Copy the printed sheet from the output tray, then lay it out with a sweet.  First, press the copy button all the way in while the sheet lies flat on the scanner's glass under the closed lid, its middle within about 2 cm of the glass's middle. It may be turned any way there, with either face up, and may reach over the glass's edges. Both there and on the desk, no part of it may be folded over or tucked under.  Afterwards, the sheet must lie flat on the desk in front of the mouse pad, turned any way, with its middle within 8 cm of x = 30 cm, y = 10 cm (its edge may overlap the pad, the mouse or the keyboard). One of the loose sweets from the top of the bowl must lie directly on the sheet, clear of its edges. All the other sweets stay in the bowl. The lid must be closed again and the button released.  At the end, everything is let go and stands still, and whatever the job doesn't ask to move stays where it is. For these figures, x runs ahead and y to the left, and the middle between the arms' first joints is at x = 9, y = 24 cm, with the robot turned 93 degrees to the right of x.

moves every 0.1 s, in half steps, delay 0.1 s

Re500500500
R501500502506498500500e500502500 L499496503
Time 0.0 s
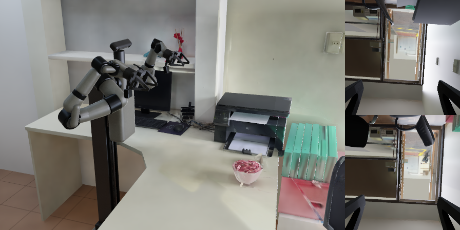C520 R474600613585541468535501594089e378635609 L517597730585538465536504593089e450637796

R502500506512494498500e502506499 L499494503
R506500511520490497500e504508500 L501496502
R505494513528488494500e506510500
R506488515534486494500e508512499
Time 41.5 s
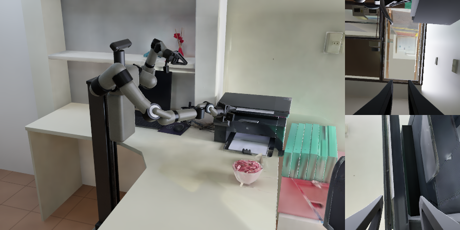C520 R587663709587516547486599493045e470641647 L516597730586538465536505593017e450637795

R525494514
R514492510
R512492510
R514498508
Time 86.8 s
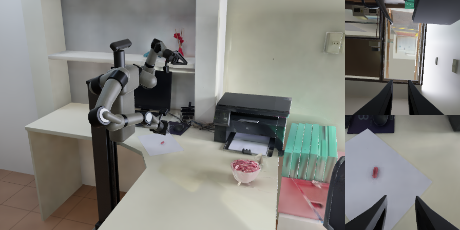C520 R487688693537561570588500453035e415630598 L516597730586538465536505593017e450637795

hold
hold
hold
hold
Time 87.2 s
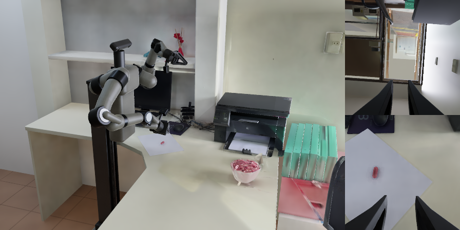C520 R487688693537561570588500453035e415630598 L516597730586538465536505593017e450637795

hold
hold
hold
hold
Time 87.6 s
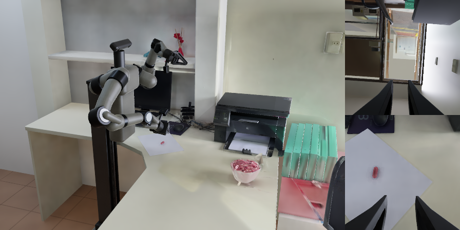C520 R487688693537561570588500453035e415630598 L516597730586538465536505593017e450637795

hold
hold
hold
hold
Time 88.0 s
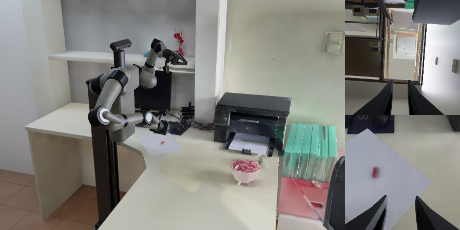C520 R487688693537561570588500453035e415630598 L516597730586538465536505593017e450637795

done
